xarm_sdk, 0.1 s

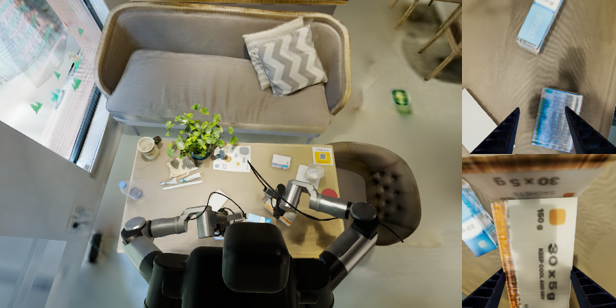R 298 -220 89, 1 3 -100, 78 -62 -1, 75. L 217 35 92, 9 -40 -91, -97 -23 0, 59. Camera 69 32 1355, 38 1 -92, 3 -100 0
right.set_servo_cartesian([297.5, -220.3, 88.6, -179.5, -2.0, 51.6])
right.set_gripper_position(613)
left.set_servo_cartesian([217.2, 35.0, 92.4, 179.8, -24.1, -76.7])
left.set_gripper_position(485)

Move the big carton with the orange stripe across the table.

right.set_servo_cartesian([322.2, -204.7, 90.5, -179.8, -1.6, 57.4])
right.set_gripper_position(575)
left.set_servo_cartesian([217.3, 34.9, 92.4, 179.8, -24.1, -76.8])
left.set_gripper_position(492)
